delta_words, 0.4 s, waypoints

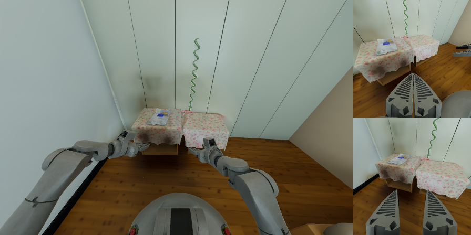R 141 532 453, -22 56 80, 96 0 27, 92. L -189 517 454, 45 61 65, 82 0 -57, 0. Base. Camera 655, 0 54 84, 100 -1 0

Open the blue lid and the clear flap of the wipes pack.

R right 0 tipaway 0 open 1 L right 0 tipaway 0 B519507500
